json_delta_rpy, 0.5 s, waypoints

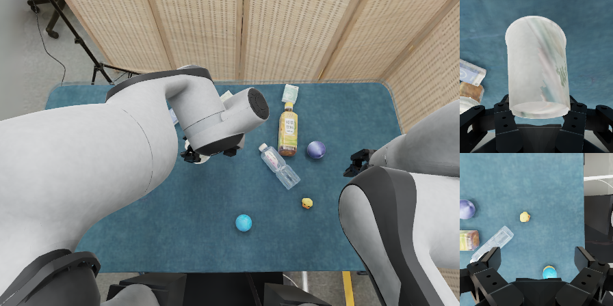R 325 -251 314, -1 0 -100, -100 0 1, 85. L 471 157 149, 0 58 -81, -100 0 0, 47. Camera 188 1 843, 37 3 -93, 10 -100 1

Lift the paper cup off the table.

{"right": {"position": {"x": 13.2, "y": 25.0, "z": 4.0}, "rotation": {"roll": 6.1, "pitch": 2.3, "yaw": -2.4}}, "left": {"position": {"x": 0.0, "y": -5.4, "z": 13.1}, "rotation": {"roll": -8.4, "pitch": -0.6, "yaw": 0.0}, "grip": 0.56}}
